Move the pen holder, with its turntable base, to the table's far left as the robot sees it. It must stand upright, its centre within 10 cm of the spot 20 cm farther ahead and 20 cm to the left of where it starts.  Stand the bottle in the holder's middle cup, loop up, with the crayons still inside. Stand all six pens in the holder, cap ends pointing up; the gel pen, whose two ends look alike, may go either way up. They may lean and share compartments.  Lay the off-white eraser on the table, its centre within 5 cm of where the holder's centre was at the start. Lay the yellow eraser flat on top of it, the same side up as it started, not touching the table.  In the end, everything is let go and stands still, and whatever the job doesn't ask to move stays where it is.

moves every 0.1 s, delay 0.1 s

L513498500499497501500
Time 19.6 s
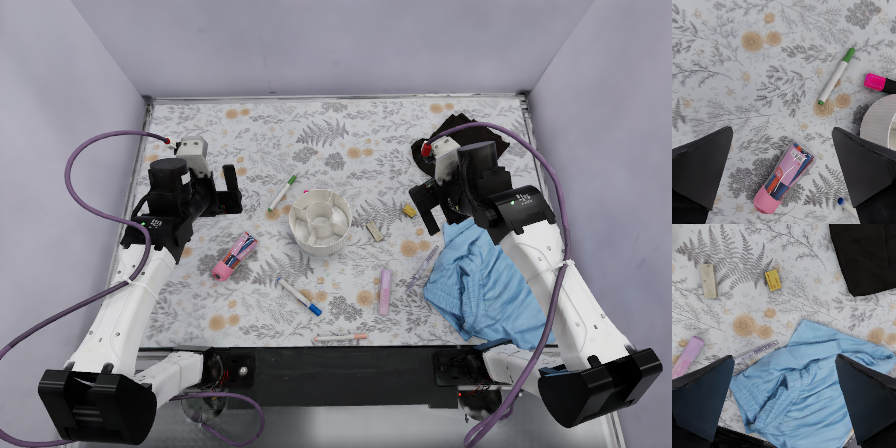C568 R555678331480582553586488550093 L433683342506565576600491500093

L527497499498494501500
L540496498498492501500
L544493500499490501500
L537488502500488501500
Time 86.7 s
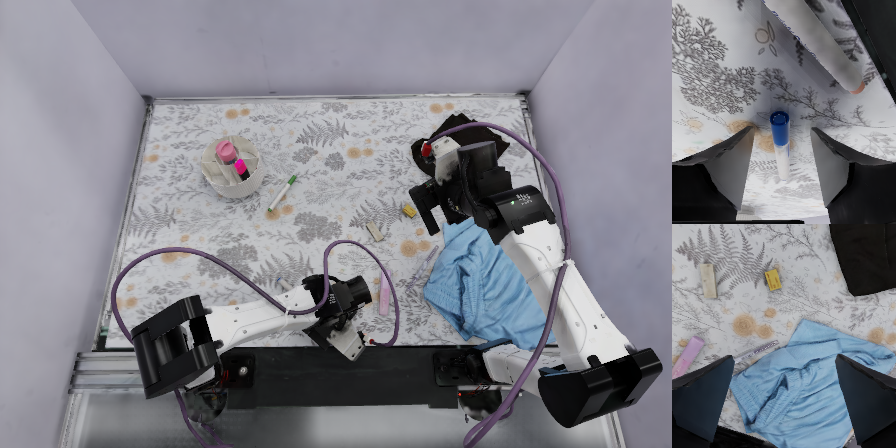C568 R555678331481582553586488550093 L486724283499600499436498423054

L501500501500500499460
L501500501500500500460
L501501500500500500484
L500501500500500500486
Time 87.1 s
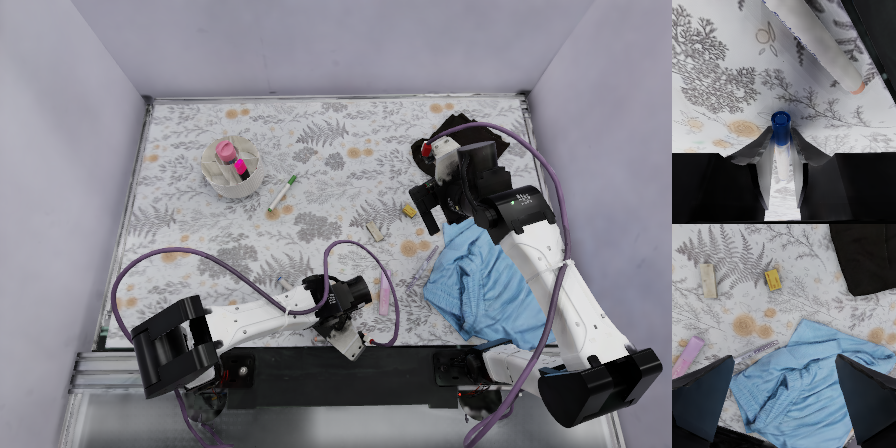C568 R555678331481582553586488550093 L486723283499600499436499423015

L501500501500500500486
L500500500500500500486
L500500500
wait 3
L500493501500498497490
L501485501501496495490
L500475505501492488490
L500466508502488482490
L495460516502484478490
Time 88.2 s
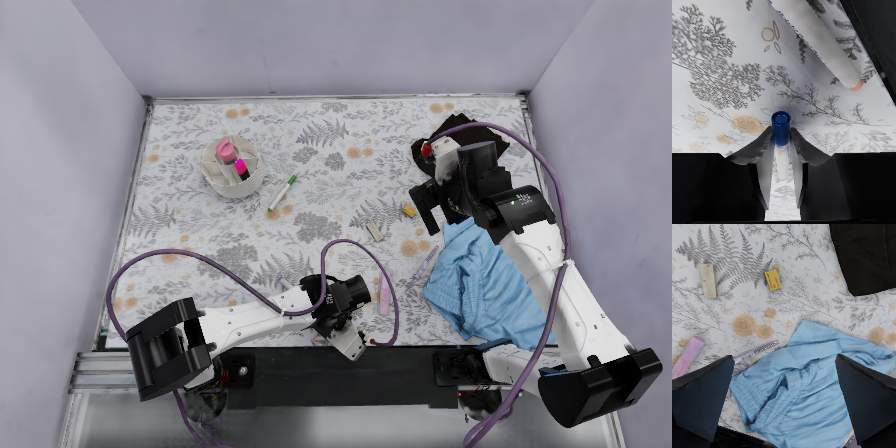C568 R555678331481582553586488550093 L487719284507600500438504422014

L492459522501482477490
L489460528501481477490
L488461531500482477490
L486460534500483476490
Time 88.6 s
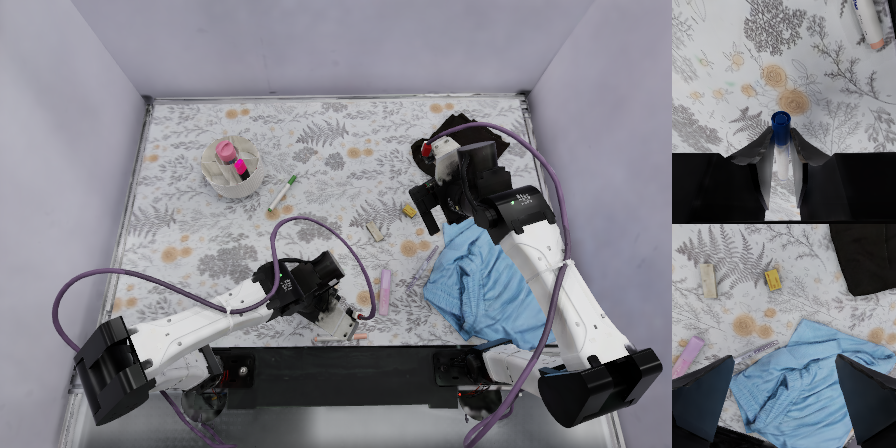C568 R555678331481582553586488550093 L483706292528596506456518412014

L485459537500484476490
L483456542501485475490
L483452546503487474490
L482446550504488473490
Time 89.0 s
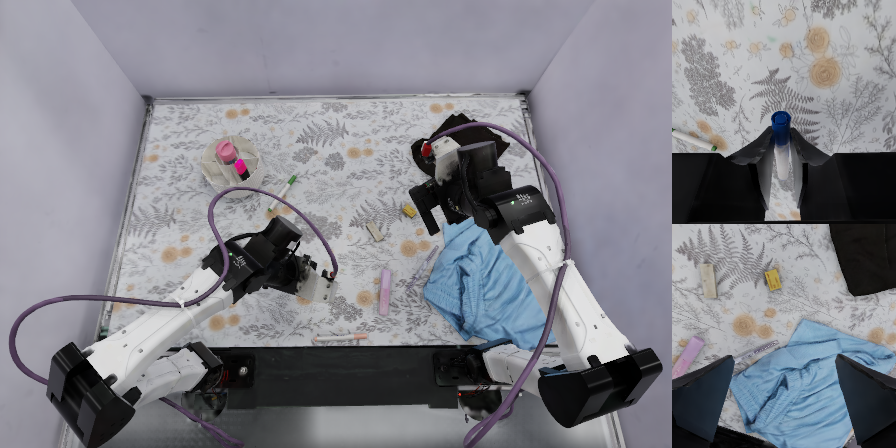C568 R555678331481582553586488550093 L475698302543590512477523405014

L481443552506489472490
L478443551506490472490
L475445550505490472490
L478453544504492475490
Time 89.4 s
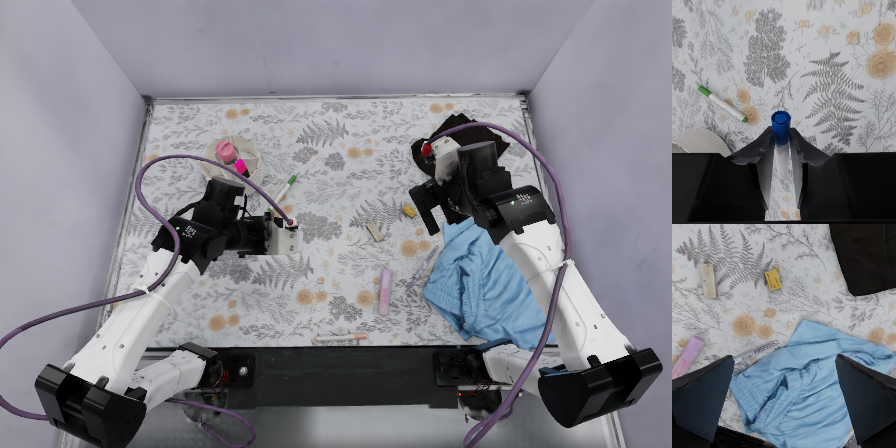C568 R555678331481582553586488550093 L465685319559576525502530405014

L481460538503494478490
L485464532503495480490
L491469523504498484490
L488469524504496484490
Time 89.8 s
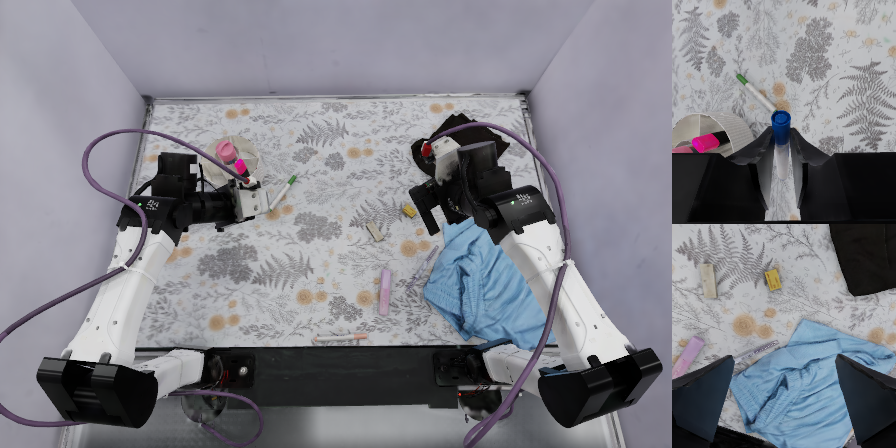C568 R555678331481582553586488550093 L457677331569564534518530406014

L484468526505495483490
L478464533505493482490
L483468528505494485490
L483468528506494485490
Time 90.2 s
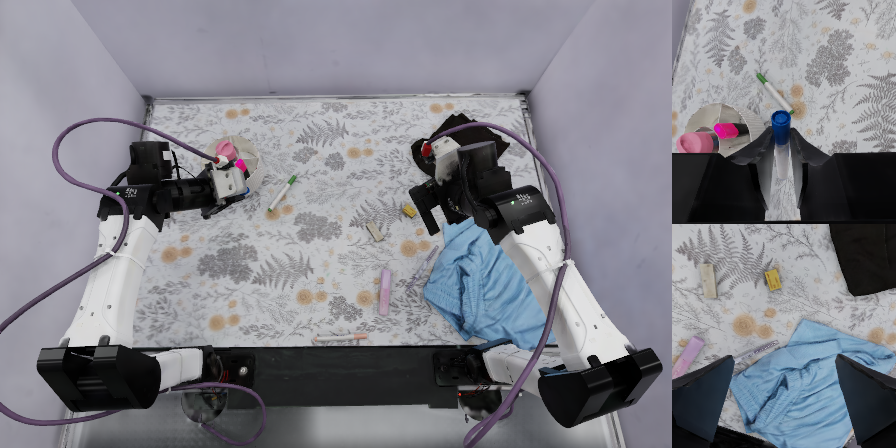C568 R555678331481582553586488550093 L450672339573555540529528408014

L482468528506494484490
L476465533506492482490
L469464537506490480490
L470464536506490479490
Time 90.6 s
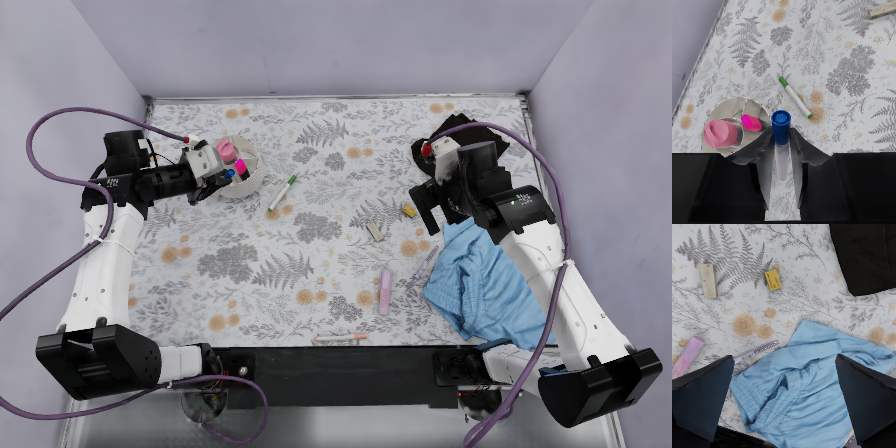C568 R555678331481582553586488550093 L443667346576545547541524412014

L474465531506491481490
L472464532507490480490
L470463533508489479490
L474467527508491482490
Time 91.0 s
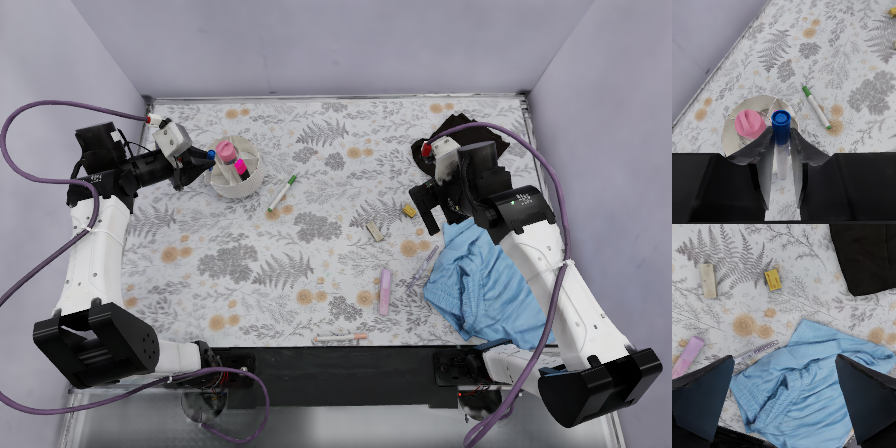C568 R555678331481582553586488550093 L433662356575529559557517420014

L473475525506490481490
L472481524505489479490
L471485523505487476490
L470486522505485475490
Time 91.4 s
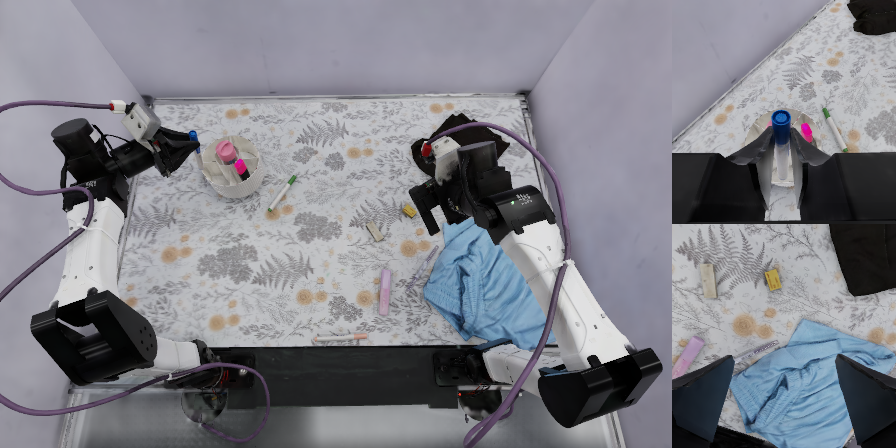C568 R555678331481582553586488550093 L426659363572516568567509427014

L476486517506485476490
L481485514508484477490
L485490510508486483490
L487494508508489489490
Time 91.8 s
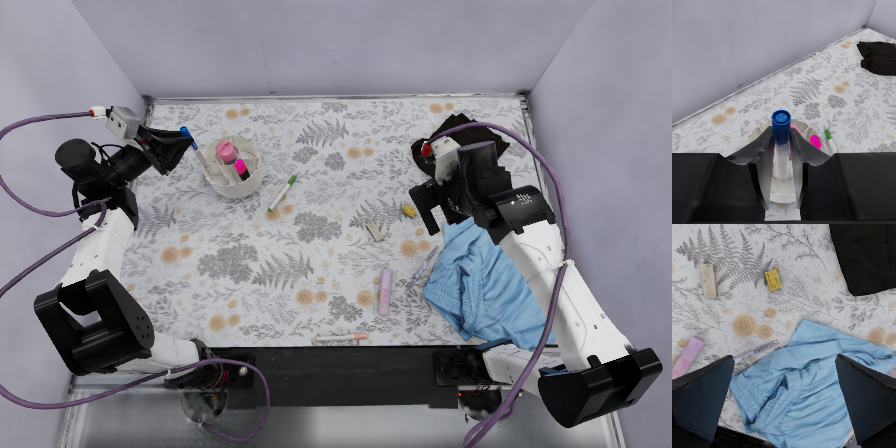C568 R555678331481582553586488550093 L421662366565501576576492435014

L488496507507491494490
L489497505506493497490
L489499504505494498490
L490500504504494499490
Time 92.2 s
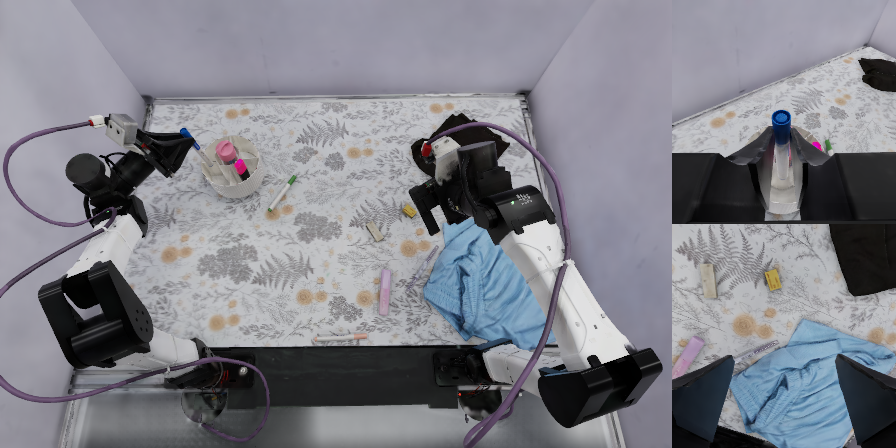C568 R555678331481582553586488550093 L421663367562494578577489438014

L490502504504494499490
L490503504503494499490
L490504504503494499490
L490503504503494499490
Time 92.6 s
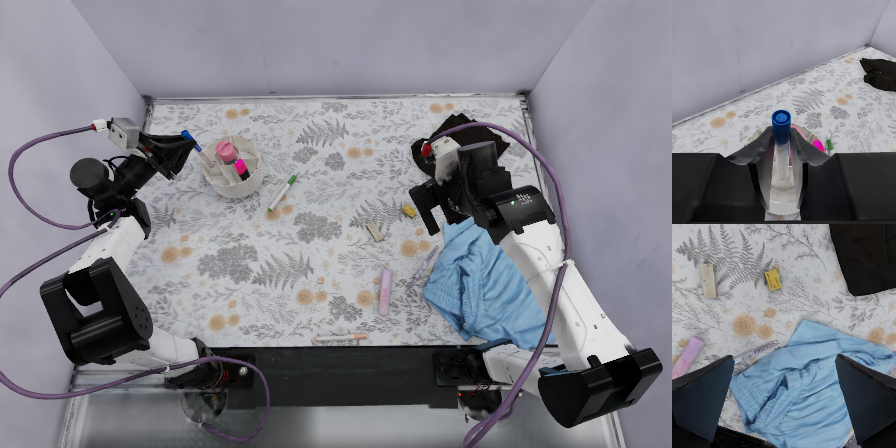C568 R555678331481582553586488550093 L420665367562494578578490438014

L490500504503495499490
L490497504503495499490
L490495504503495499490
L490495503502495499490
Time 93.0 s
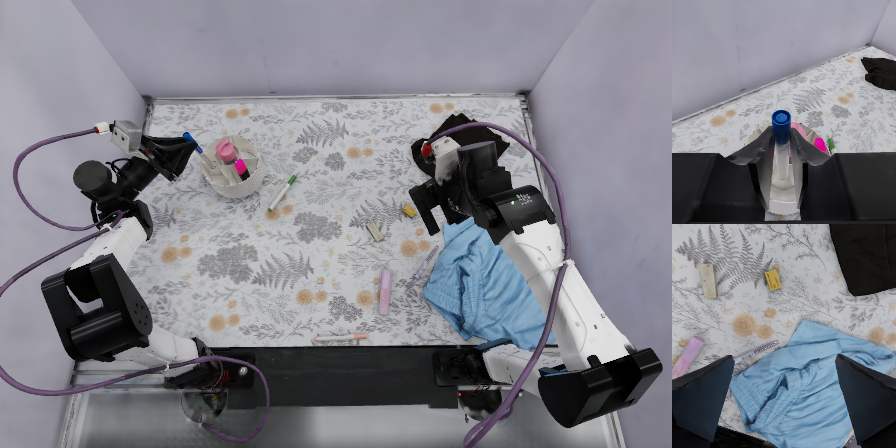C568 R555678331481582553586488550093 L420667367562493578578490438014

L490495503502495499490
L491496503502495500490
L493497502501496500490
L496499502
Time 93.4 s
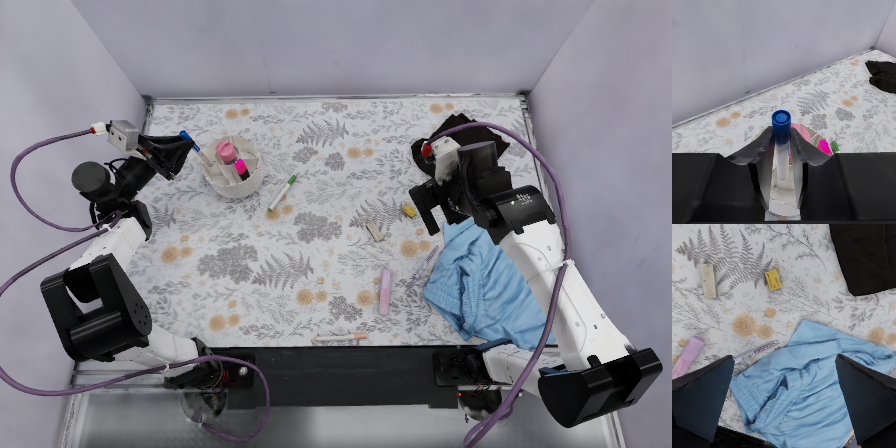C568 R555678331481582553586488550093 L419666368559492580579491440014

hold
hold
hold
hold
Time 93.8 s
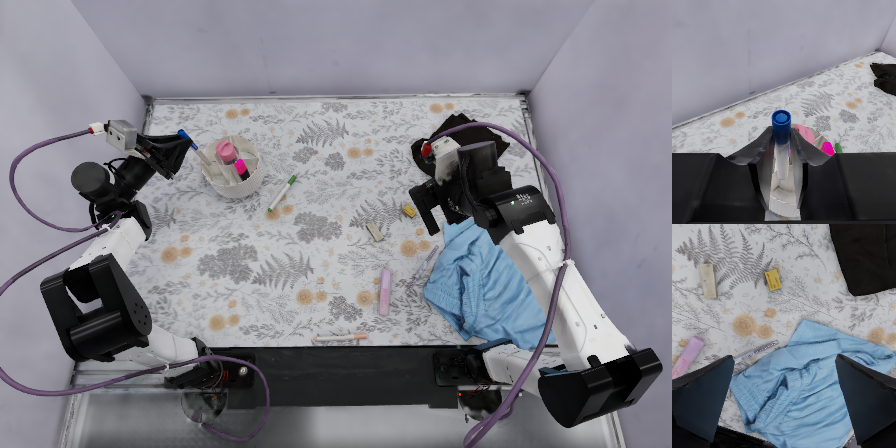C568 R555678331481582553586488550093 L418666368558492581581490442014

L501509497
L501517495
L501527496
L501530499
L502531503
L502528504
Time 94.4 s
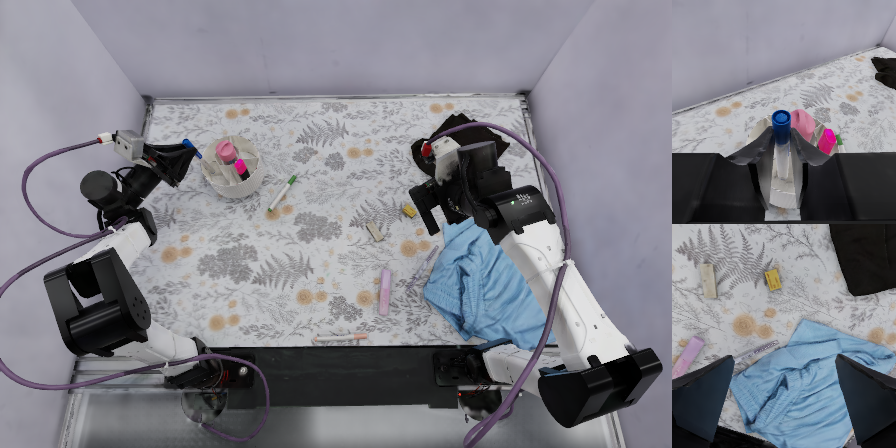C568 R555678331481582553586488550093 L418674367558493582581488442014

L503521505504501502490
L504513504504501502490
L504509504504501502490
L504507503504501502490
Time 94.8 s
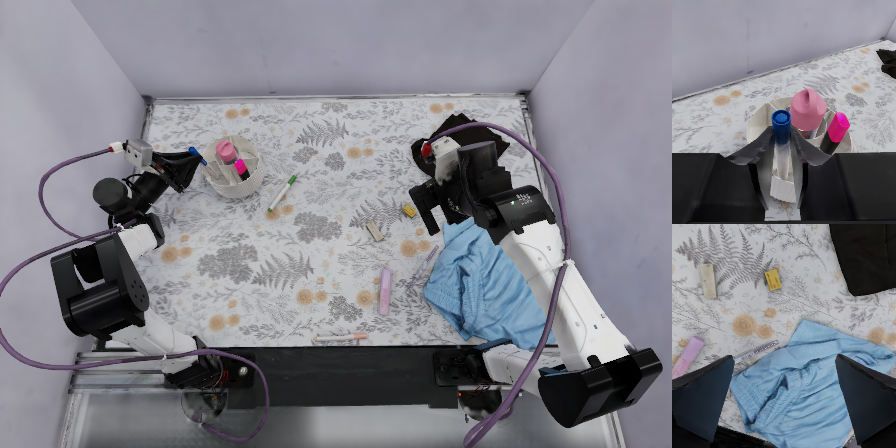C568 R555678331481582553586488550093 L417682368557493582581488442014

L504508503503501502490
L504509503
L505508503
L505508503
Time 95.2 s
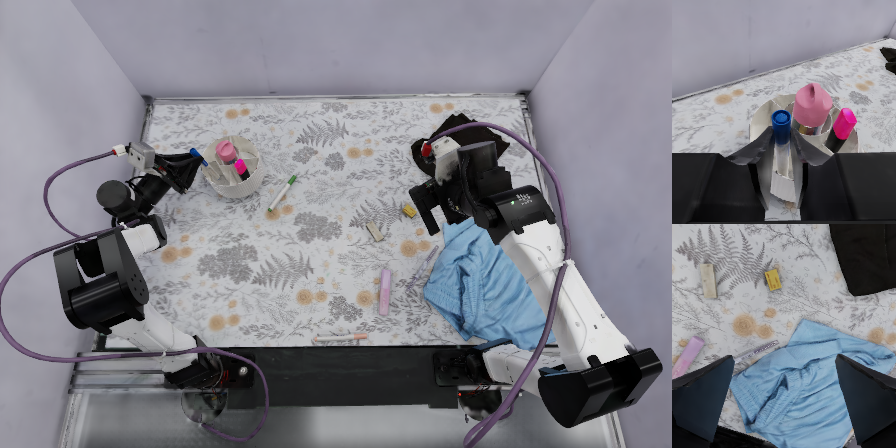C568 R555678331481582553586488550093 L417685369557493582581489443014

L506509503
L506507502
L507504501
L507501501
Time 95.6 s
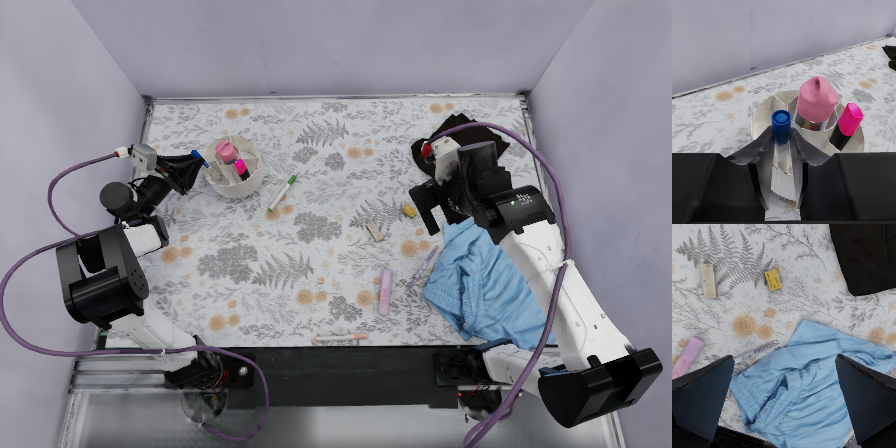C568 R555678331481582553586488550093 L417687369557493582581489443014

L507500501
L507500501
L507501501
L507501501
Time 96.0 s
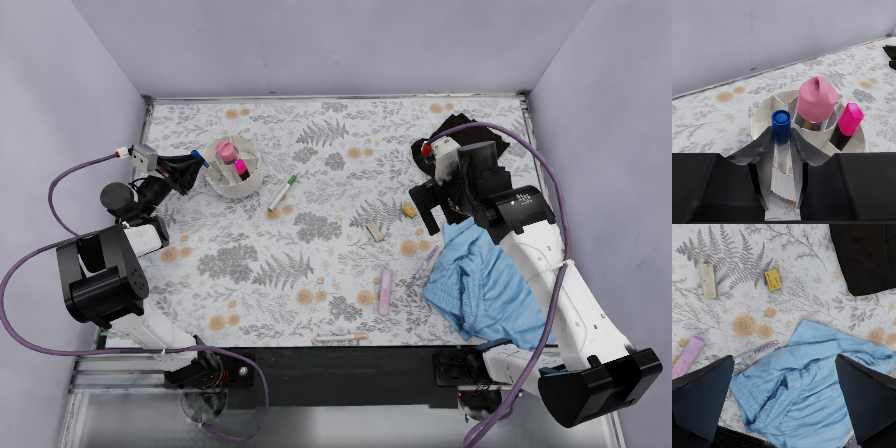C568 R555678331481582553586488550093 L417687369557492582581490443014

L504501501
hold
hold
hold
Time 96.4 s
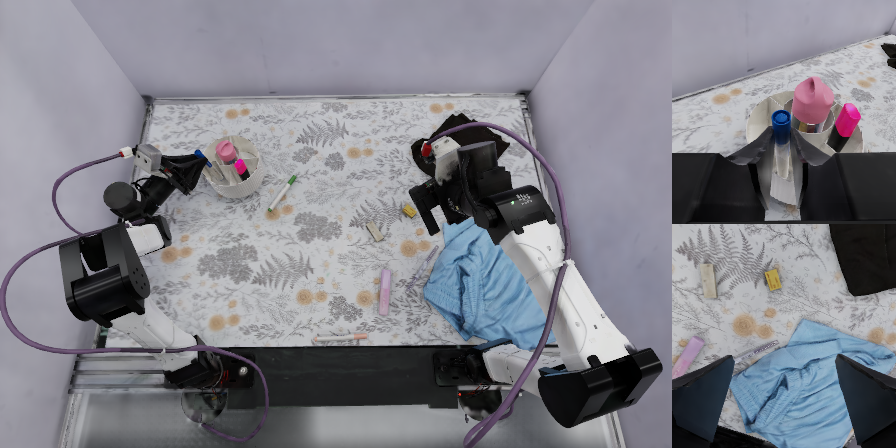C568 R555678331481582553586488550093 L419687370558492581581491442014

hold
L500500500500500499529
L500500500500500499529
L500500500500500499527
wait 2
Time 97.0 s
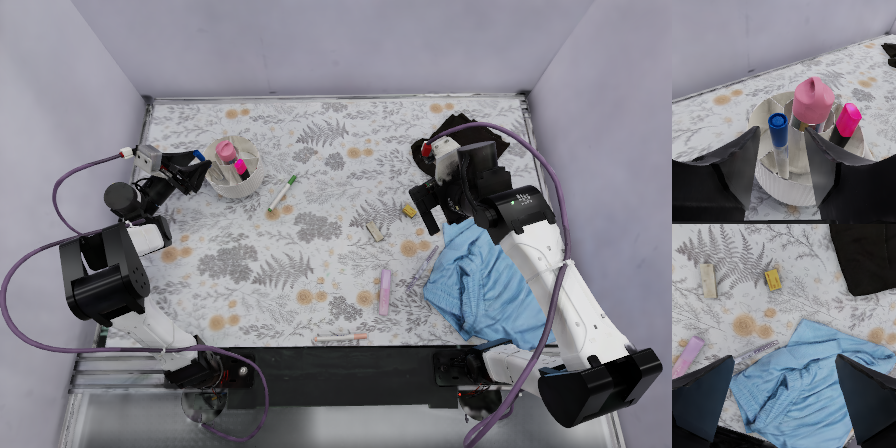C568 R555678331481582553586488550093 L419687370558492581581492441042

hold
hold
L498486499
L497472499
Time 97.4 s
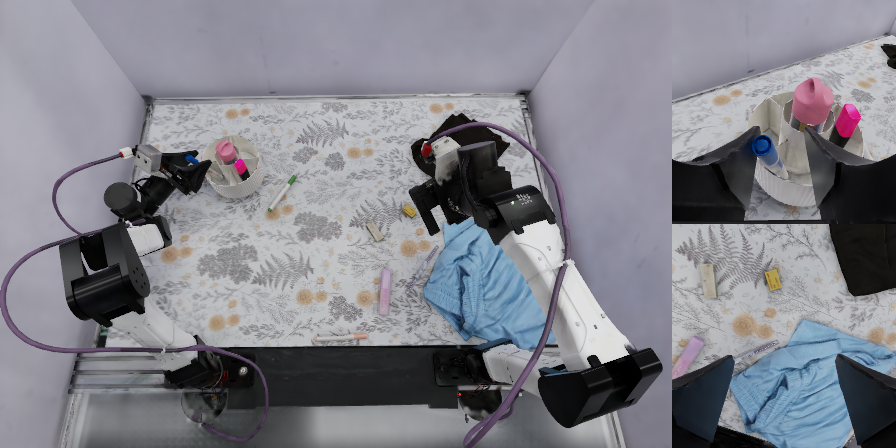C568 R555678331481582553586488550093 L419687370558491581581491441042

L496454498
L497434497
L510433494499499501510
L523445490494498499510
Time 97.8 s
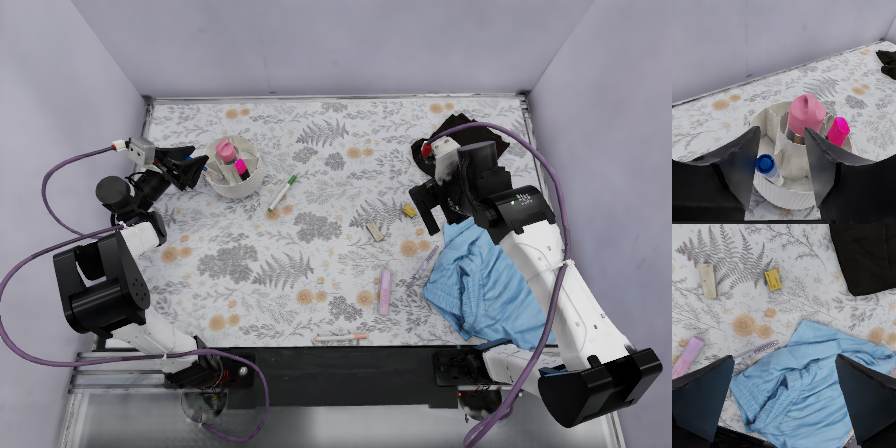C568 R555678331481582553586488550093 L419678369558492581580489442043

L529466488489497498507
L537488488484497498500
L538504489481496499500
L539512488480495499500
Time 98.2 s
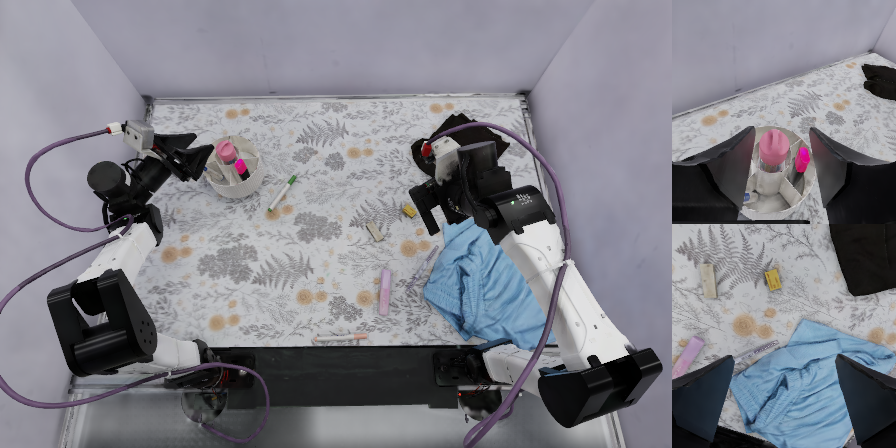C568 R555678331481582553586488550093 L428665366557496582581485443052

L527512490484495500500
L526515489484495502500
L527519489484495503500
L534522488483496504500
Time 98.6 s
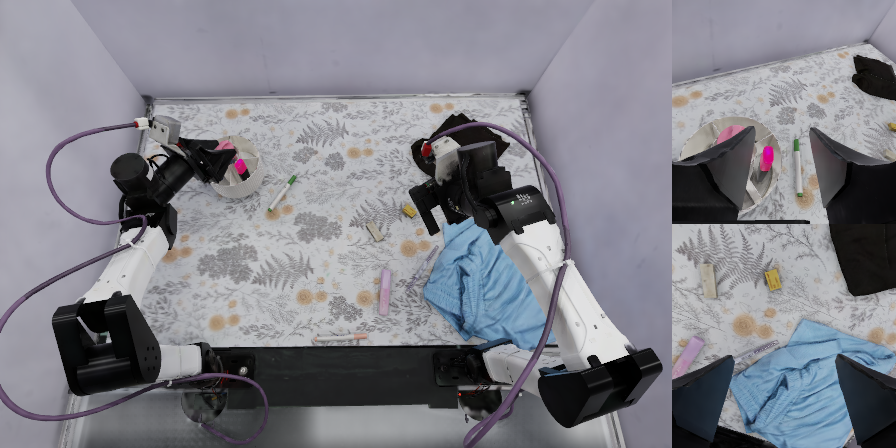C568 R555678331481582553586488550093 L439668364555508583582475449052

L530515488487498504500
L526516490487497506500
L524516492487497507500
L531517493487497508500
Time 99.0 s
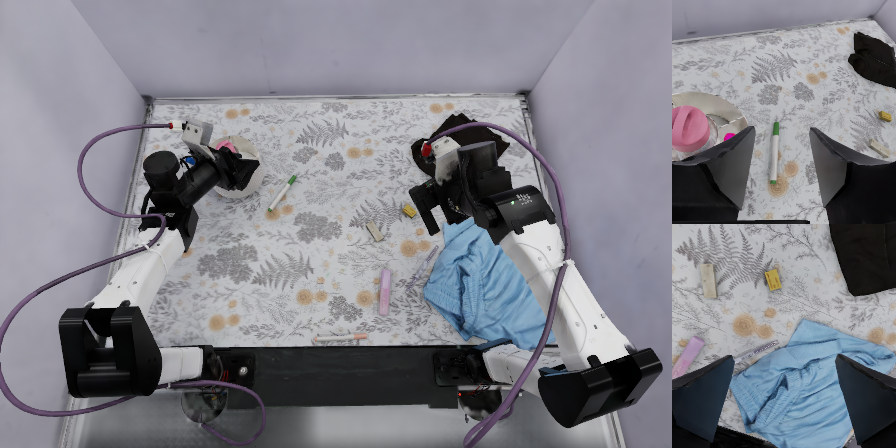C568 R555678331481582553586488550093 L450677361553524581583469454052

L526507495491499507500
L523509499491499508500
L521516503488498509500
L523521504487499510500
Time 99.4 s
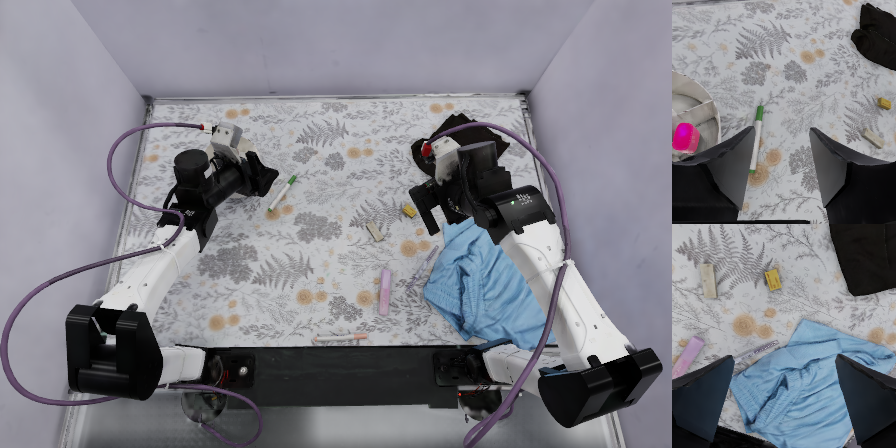C568 R555678331481582553586488550093 L460682358551537578585468459052

L527527503484501512500
L525530503483502514500
L515520504487502512500
L512523505486503514500
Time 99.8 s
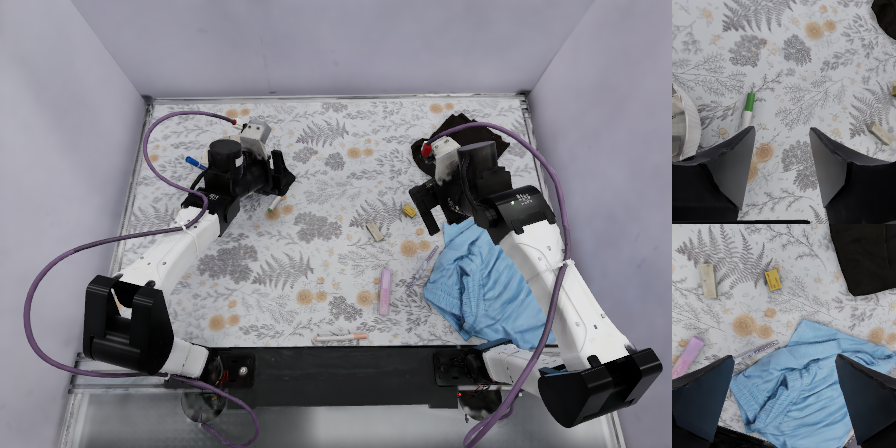C568 R555678331481582553586488550093 L470693360547556568588471463052

L509525505484504516500
L508526510483506518500
L507530510481508520500
L499531506480510521500
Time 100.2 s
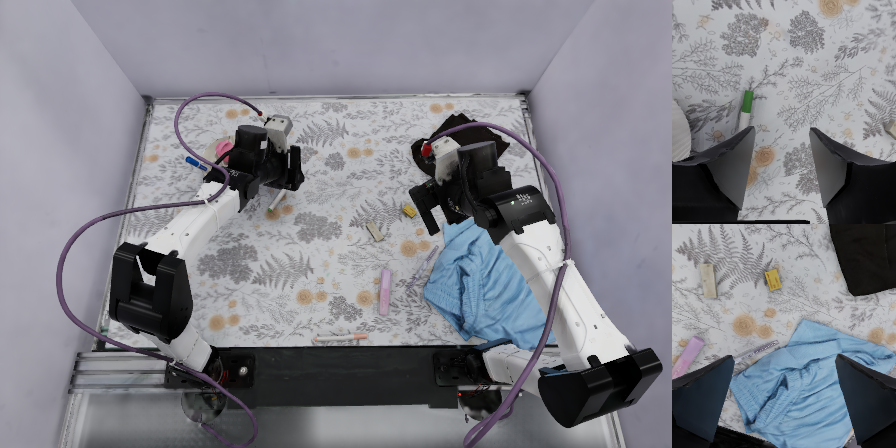C568 R555678331481582553586488550093 L473702365539572557591478465052

L494528505480511522500
L492517498485509517500
L490513495485510516500
L490509493486510516500
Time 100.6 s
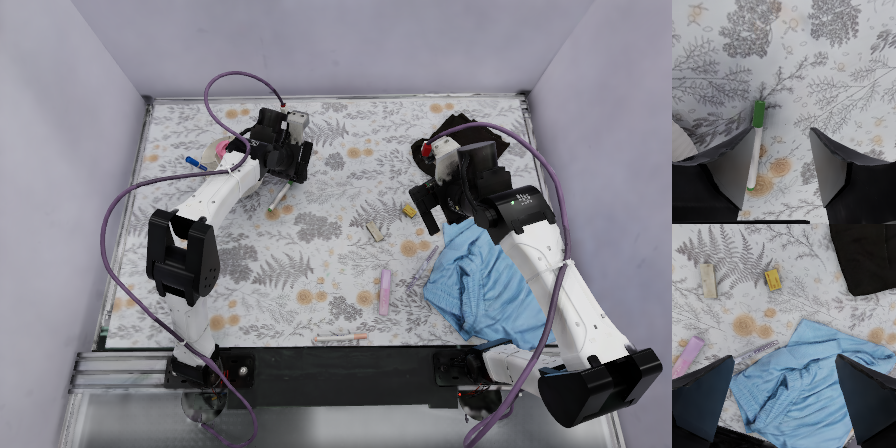C568 R555678331481582553586488550093 L473711369530585543592487462052

L492504498488510514500
L492507496488510514500
L491507491487510514500
L492503491489510512500
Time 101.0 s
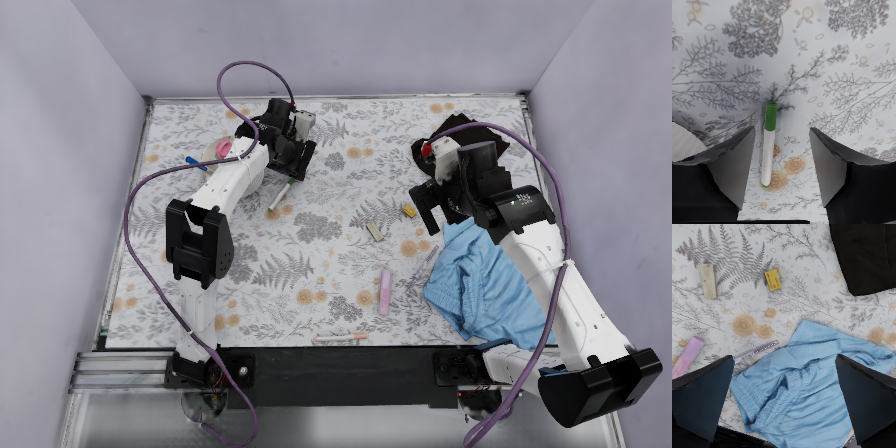C568 R555678331481582553586488550093 L471714372522592533590494457052

L492501492491508509500
L491501490492506507500
L492500493494505505500
L493499496496505503500
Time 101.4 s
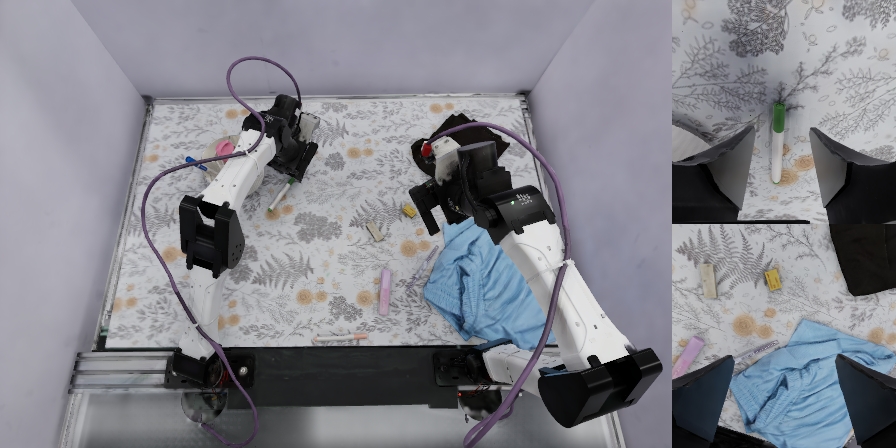C568 R555678331481582553586488550093 L469716372516595526588498453052

L494497496497504502500
L495495496498503501500
L497493497498503501500
L497493498
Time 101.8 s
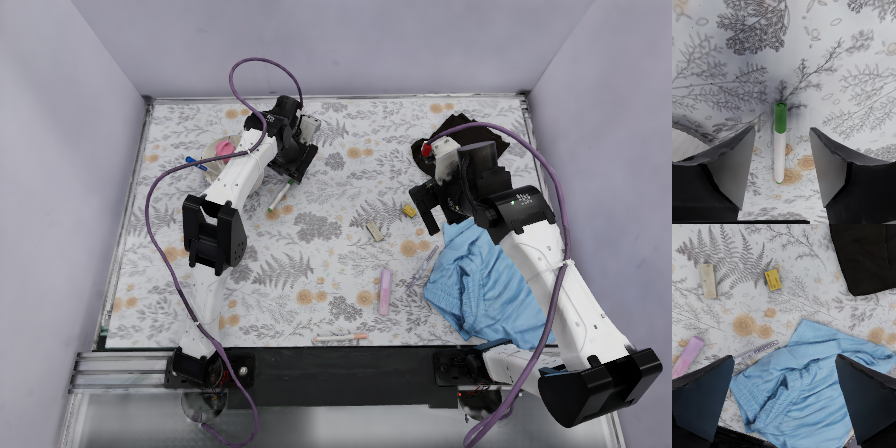C568 R555678331481582553586488550093 L469718372515596523587499451052

L498493498
L497495496
L498495496
L499496497
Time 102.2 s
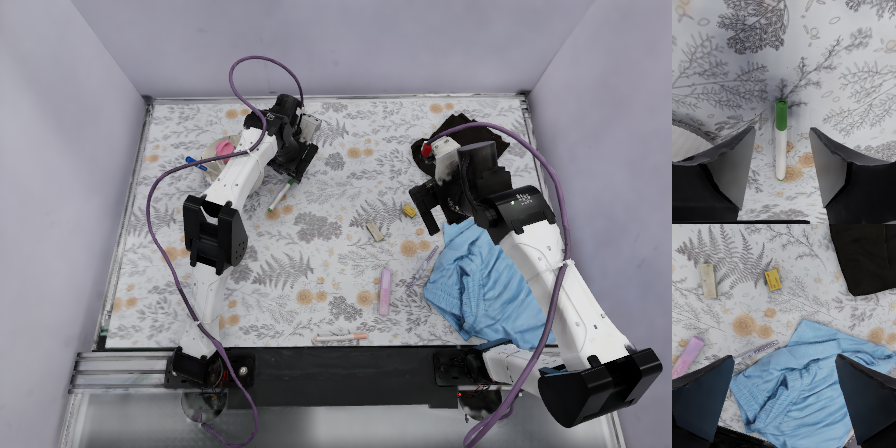C568 R555678331481582553586488550093 L468717372514596523587499450052

L500497499
hold
hold
hold
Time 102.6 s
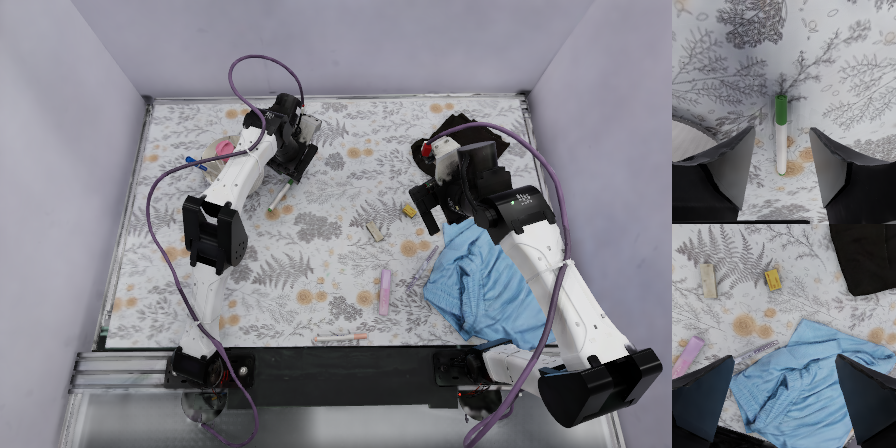C568 R555678331481582553586488550093 L468716371514597522586499449052

hold
L500503501
L499506500
L499509500501500498500
L498512499
L498511499
L500502502503500498500
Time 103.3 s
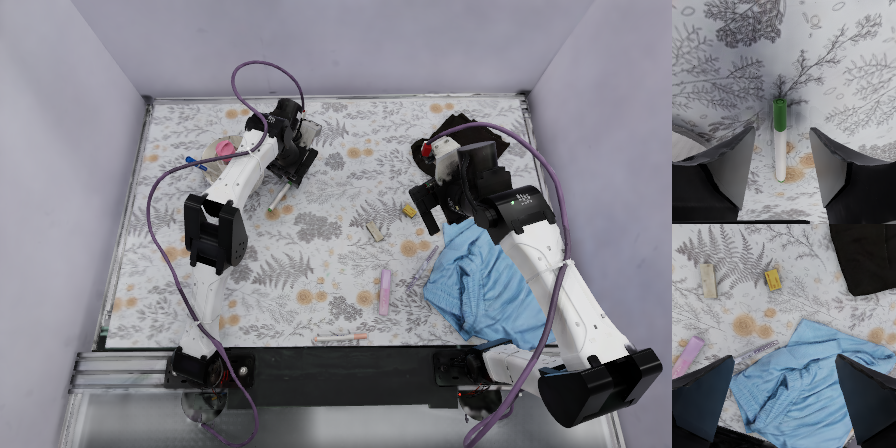C568 R555678331481582553586488550093 L467721369513597518586498449052

L501497505504500497500
L501498504504500497500
L501497502503500498500
L500499501503500498500
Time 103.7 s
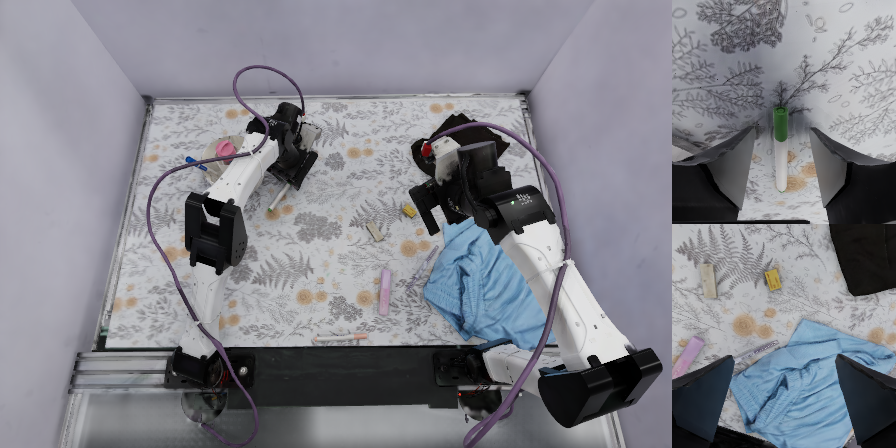C568 R555678331481582553586488550093 L467723370513597520586499449052

L500502501502500498500
L500500500500500500500
hold
hold
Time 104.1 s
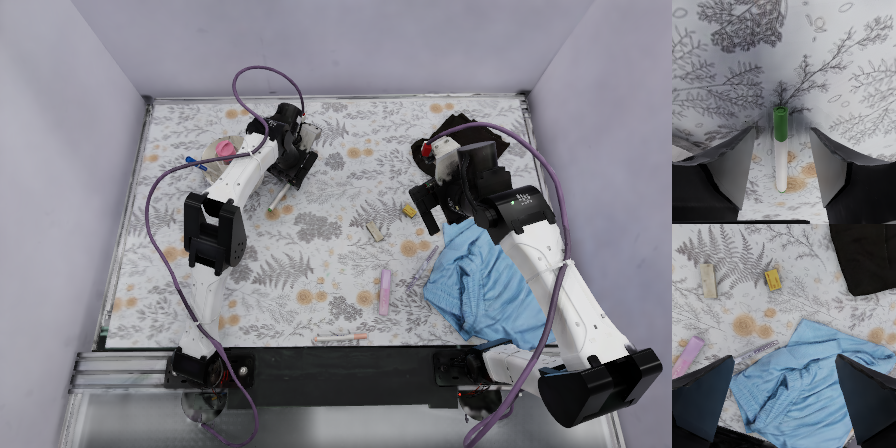C568 R555678331481582553586488550093 L468723370514597521586499449052

hold
L500501499500500500460
L499501499500500500460
L500501499500500500460
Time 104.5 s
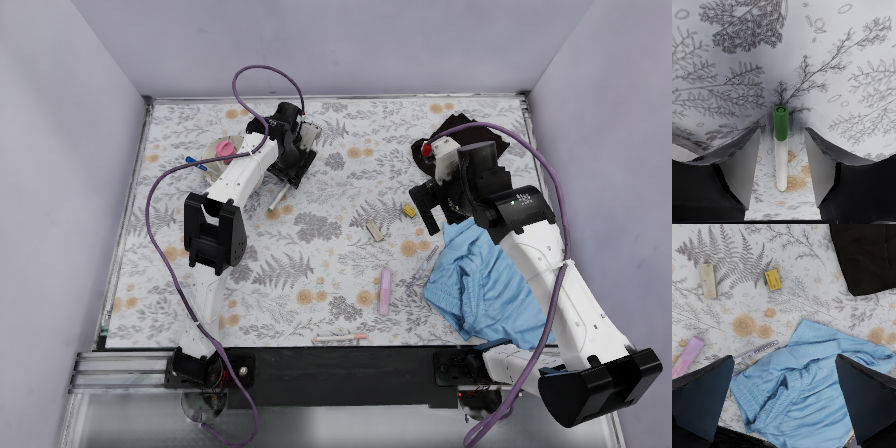C568 R555678331481582553586488550093 L468722370514597521586499449028

L500501499500500500486
L500501499500500500488
L500501500500500500489
L500501499500500500489
L500501499
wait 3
L500489500503500501490
L500476500506501502490
